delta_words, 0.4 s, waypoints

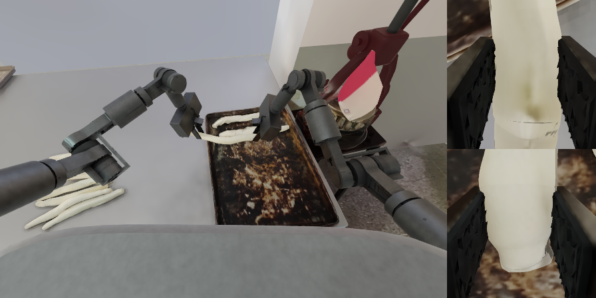R 135 658 551, -26 96 9, 7 -8 99, 27. L -118 668 576, 26 96 5, -27 12 -95, 26. Base. Camera 808, -1 81 59, 100 1 0

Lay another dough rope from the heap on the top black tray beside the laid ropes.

R right 141 down 18 away 34 tipaway 3 ccw 10 tipleft 1 close 2 L right 140 down 14 near 5 tipaway 3 ccw 10 close 2 B500500500
